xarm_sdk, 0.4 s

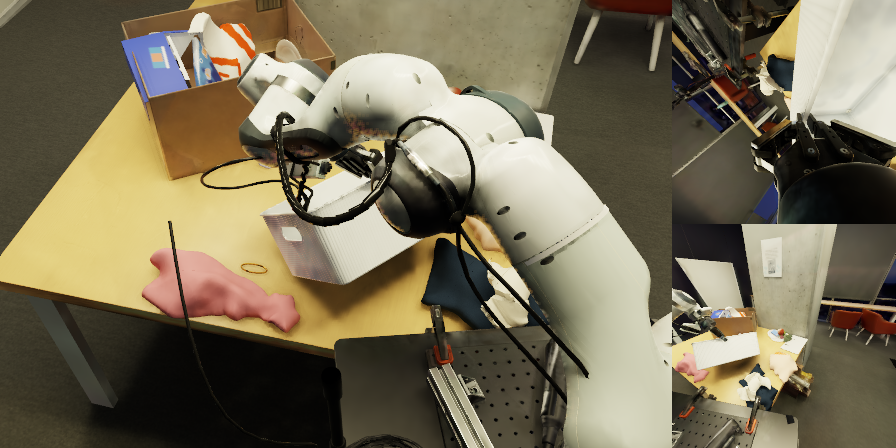R 611 217 289, -11 -72 -69, 65 47 -60, 15. Camera -291 347 1153, 67 -3 -74, -4 -100 0
arm.set_servo_cartesian([610.6, 216.8, 288.6, -139.0, 24.2, 145.8])
arm.set_gripper_position(148)

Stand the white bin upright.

arm.set_servo_cartesian([593.2, 207.1, 285.7, -139.9, 23.4, 143.9])
arm.set_gripper_position(0)
